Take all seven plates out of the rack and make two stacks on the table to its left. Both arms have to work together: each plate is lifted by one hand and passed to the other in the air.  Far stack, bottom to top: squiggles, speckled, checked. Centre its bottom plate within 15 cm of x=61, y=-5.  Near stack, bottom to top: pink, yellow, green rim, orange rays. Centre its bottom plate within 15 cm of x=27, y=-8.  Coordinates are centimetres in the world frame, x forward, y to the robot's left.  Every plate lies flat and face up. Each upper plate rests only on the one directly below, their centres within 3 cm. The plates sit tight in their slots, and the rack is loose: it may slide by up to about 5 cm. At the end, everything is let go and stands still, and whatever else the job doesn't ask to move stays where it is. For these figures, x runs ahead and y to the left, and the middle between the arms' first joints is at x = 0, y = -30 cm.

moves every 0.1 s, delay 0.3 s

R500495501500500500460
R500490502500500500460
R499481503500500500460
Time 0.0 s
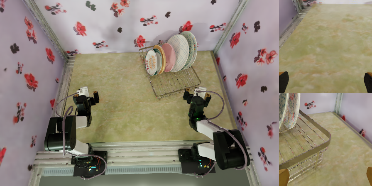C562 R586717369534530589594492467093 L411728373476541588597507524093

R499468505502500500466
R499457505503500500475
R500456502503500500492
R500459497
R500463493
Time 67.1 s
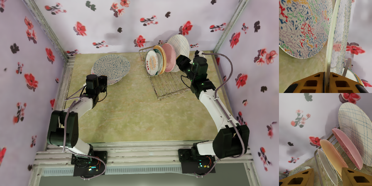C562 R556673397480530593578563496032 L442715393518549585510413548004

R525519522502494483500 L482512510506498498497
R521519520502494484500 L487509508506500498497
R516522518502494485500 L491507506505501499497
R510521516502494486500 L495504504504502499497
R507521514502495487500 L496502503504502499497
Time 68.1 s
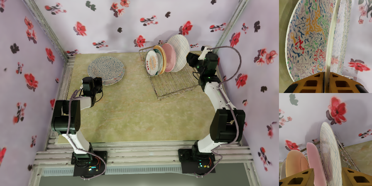C562 R573680411483527595593536507032 L431726399512547587506412547004

R501534503495498495500 L498501499
R500535503494499495500 L498501499
R500535503494499495500
R500533502494499496500
R501532501493500497500
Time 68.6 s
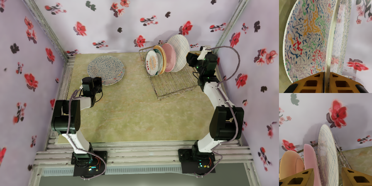C562 R574681413483523596595528510032 L431726399512545588506411545004

R501530500493500498500
R501529500493500499500
R501530500493500499500
R500530500493500499500
R500527499493500500500
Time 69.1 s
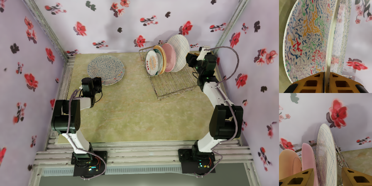C562 R574682414483523596596525511032 L431726399513544589506410544004

R500517499495500500500
R501506499
R500502499
R500502499
R500502499
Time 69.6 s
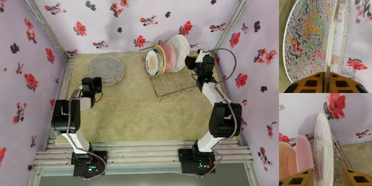C562 R574689414483527595596525510032 L431726399513544589506410544004

R500502499
hold
hold
hold
hold
R500498500
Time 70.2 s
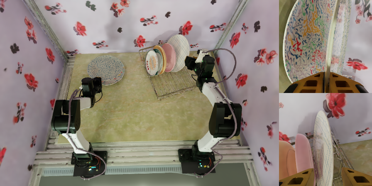C562 R574690413483529594596525509032 L431726399513544589506410544004

R500497500
R500497500
R500498500
R500498500
R500498500
R500498500
R501498500
R500498500
R500499503498499499500 L504504503
R500501506495498499500 L509508506
R501502509492497499500 L509513507
R501503512490496498500 L509512508
R500510513489495499500 L508506509504499500497
R499515513488495499500 L506500510506499500497
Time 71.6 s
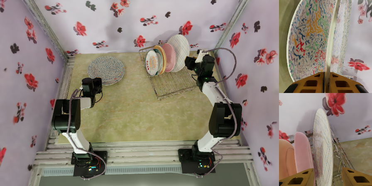C562 R574691413483531594596525509032 L431727399513545588506411545004

R497518513491495499500 L504501509506499499497
R496517513493496500500 L504504507505499499497
R496515513496497500500 L504506506504499499497
R495511514498498500500 L504506504
R495506512 L504505502
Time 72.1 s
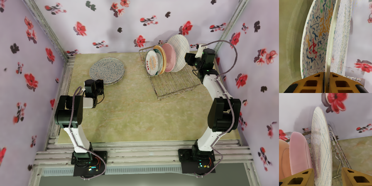C562 R574691419481539590597524509032 L432735400513548587507412547004

R496503511 L504504501
R496501512 L504503500
R495502512 L504503500
R495502511 L503503500
R494504511 L504503500
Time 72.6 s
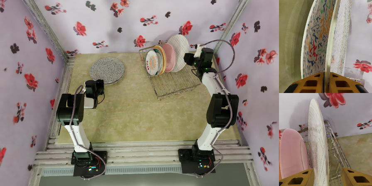C562 R574696422481543588597524509032 L432736401513545589507410544004

R493503512 L503502500
R493502511 L502502500
R494501508 L501502499
R494499506
R495498506
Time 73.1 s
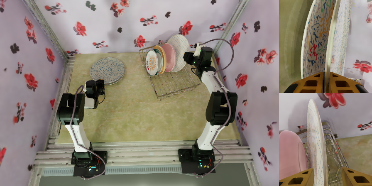C562 R574697425481543588597524509032 L433736401513544589506410544004

R495498506
R495499505
R495500504
R497501502
R499500502
